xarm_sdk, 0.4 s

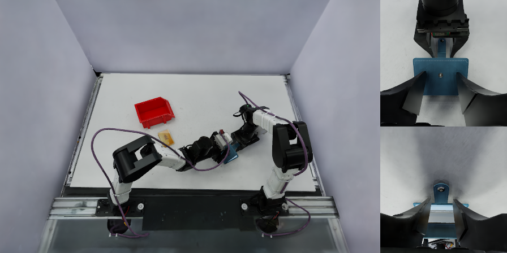R 282 -217 12, -3 4 -100, -87 -49 1, 40. L 248 -153 62, 45 -83 -33, -88 -48 0, 52. Camera -164 9 946, 51 0 -86, 0 -100 0
right.set_servo_cartesian([282.5, -216.9, 12.5, 179.4, 2.7, -60.8])
right.set_gripper_position(356)
left.set_servo_cartesian([248.3, -152.7, 61.7, -179.5, -70.6, -61.7])
left.set_gripper_position(469)

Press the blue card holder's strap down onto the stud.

right.set_servo_cartesian([285.5, -221.9, 13.5, 179.4, 0.7, -61.9])
right.set_gripper_position(354)
left.set_servo_cartesian([247.0, -147.9, 23.0, -179.4, -68.5, -61.8])
left.set_gripper_position(542)
